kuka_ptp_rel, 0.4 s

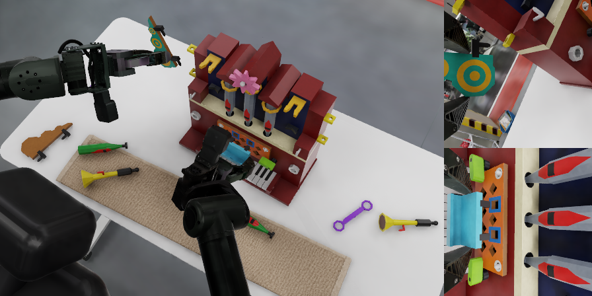R joints -24 -17 42 -104 -58 36 -62, 551 -49 97, 81 -3 -59, -4 -100 -1, 72. L joints -58 64 -68 -108 -68 -3 -32, 626 216 241, 84 -25 -48, 0 88 -47, 60. Camera 5 -327 1204, 42 25 -87, 51 -86 0

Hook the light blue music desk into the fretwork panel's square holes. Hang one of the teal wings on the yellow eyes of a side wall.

R: PTP_REL {A1 -0.70, A2 -0.70, A3 0.90, A4 0.17, A5 -0.82, A6 -0.70, A7 -0.34}
R: GRIP(61.0)
L: PTP_REL {A1 -7.43, A2 -6.54, A3 -4.43, A4 -2.07, A5 -10.74, A6 -10.99, A7 -18.48}
L: GRIP(48.8)
